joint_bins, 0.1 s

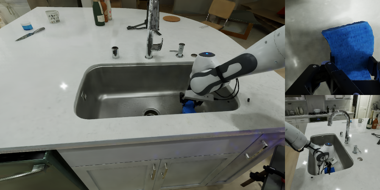R joints -15 47 -2 -97 2 144 39, 631 -187 -184, -2 2 -100, 85 53 -1, 54. Camera 435 439 464, 49 -53 -69, -72 -70 3

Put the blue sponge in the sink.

128 130 128 129 128 129 128 43
